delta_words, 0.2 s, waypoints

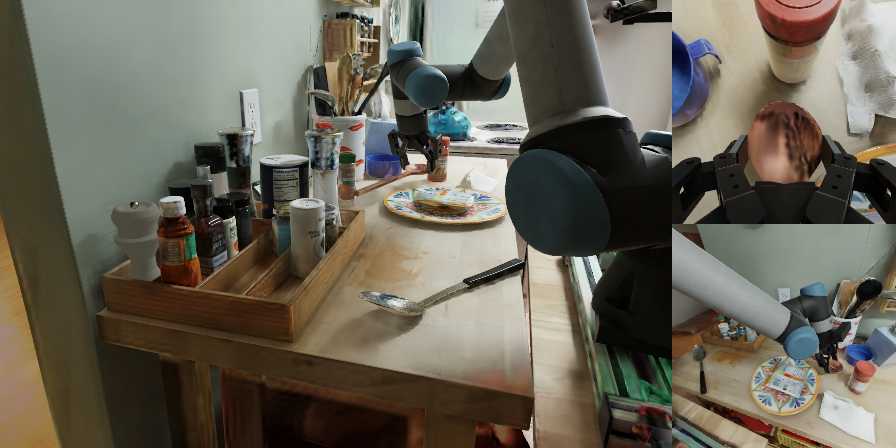R 207 255 1149, 20 94 27, 80 0 -60, 62. Camera 311, 0 34 94, 100 0 0

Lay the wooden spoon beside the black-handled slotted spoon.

R right 4 up 42 near 144 tipaway 0 close 40
